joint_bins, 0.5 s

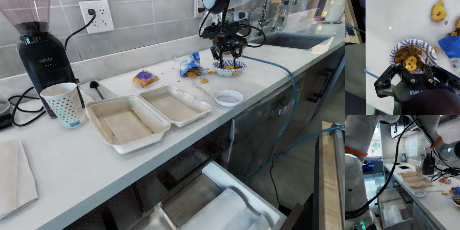R joints -11 24 -20 -110 -1 125 57, 496 -310 35, -21 -6 -98, 98 5 -21, 51. Camera 246 444 290, 52 -65 -56, -81 -58 -7

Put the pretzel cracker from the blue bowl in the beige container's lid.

129 128 127 128 129 128 128 155
